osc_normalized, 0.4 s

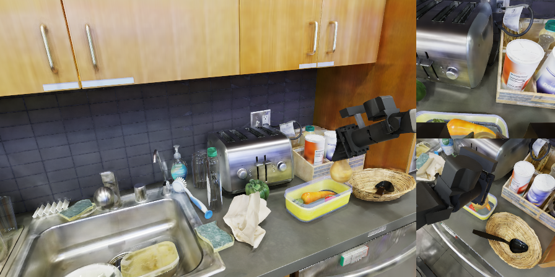R 549 -60 173, 84 14 -53, 14 -99 -4, 29. Camera -3 607 532, 89 -32 -33, -36 -93 -6

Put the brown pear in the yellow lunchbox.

[0.007, 0.291, 0.011, 0.000, -0.002, 0.164, 0.37]
